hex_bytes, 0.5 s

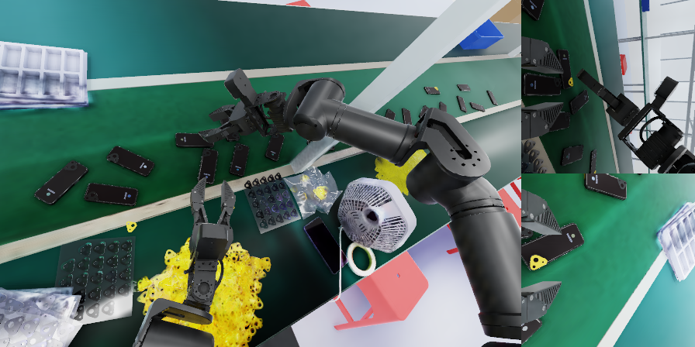R 65 627 438, -57 80 19, 33 1 95, 67. L 89 571 232, 2 27 96, 100 0 -2, 42. Camera 691, 31 85 42, 94 -34 0

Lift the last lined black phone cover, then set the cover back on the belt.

8487798128B381070260C8167F981F8188117DC9B7
